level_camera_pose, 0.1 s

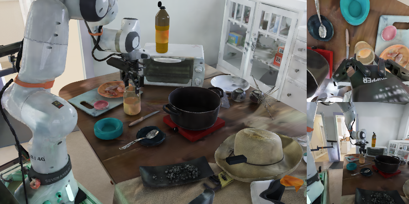R -104 640 1215, -2 100 -3, -74 1 67, 70. Camera 763, 0 50 86, 100 0 0
R474660554498600497426501567070

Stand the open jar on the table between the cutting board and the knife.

R473660557500600500427500568030
